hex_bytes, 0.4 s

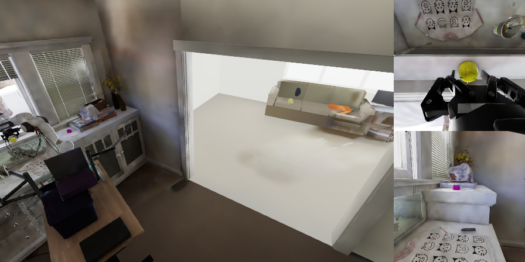R -2066 1174 1721, -18 98 11, -52 0 -85, 78. Camera 1477, 0 52 85, 100 0 0

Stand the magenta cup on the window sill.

9E77285E17FE7F77FF1F7
